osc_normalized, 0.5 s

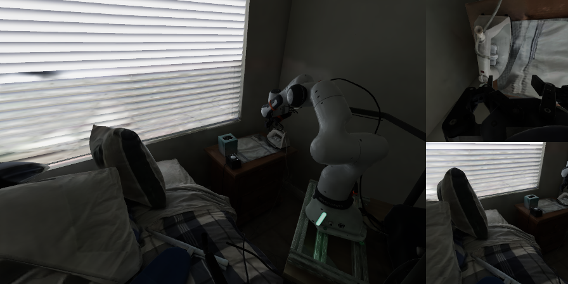R 433 -707 167, 4 -37 -93, 52 80 -29, 74. Camera 98 761 816, 45 -75 -48, -86 -51 0

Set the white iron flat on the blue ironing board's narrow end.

[-0.007, -0.031, -0.011, -0.004, 0.000, 0.000, -0.70]
